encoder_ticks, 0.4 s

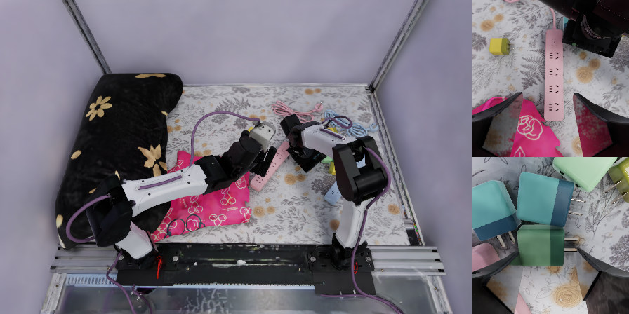R joints 21 110 70 -44 29 76, 351 -226 17, 27 -41 -87, -84 -55 0, 61. L joints -58 90 65 -5 -19 -11, 282 -56 186, 71 -52 -47, -60 -80 -1, 62. Camera -181 3 952, 51 2 -86, 1 -100 -2
2282,3299,2849,1544,2377,2916,61,1386,3069,2789,1987,1834,1922,62

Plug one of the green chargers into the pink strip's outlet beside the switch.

2315,3237,2813,1489,2376,2961,21,1386,3069,2789,1987,1834,1922,62
